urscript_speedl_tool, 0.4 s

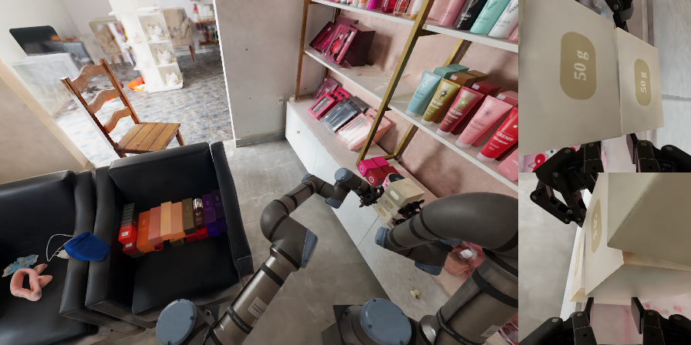R 661 896 537, 9 75 66, 87 -38 31, 47. L 615 901 647, 79 61 -6, -61 76 -22, 31. Camera 945, -2 72 70, 100 3 0

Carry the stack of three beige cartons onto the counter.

speedl(in_tool([-0.001, 0.001, -0.001, 0.00, 0.00, 0.00]), a=5) # right
rq_move(121) # right
speedl(in_tool([-0.007, -0.001, -0.003, 0.00, 0.00, 0.00]), a=5) # left
rq_move(164) # left
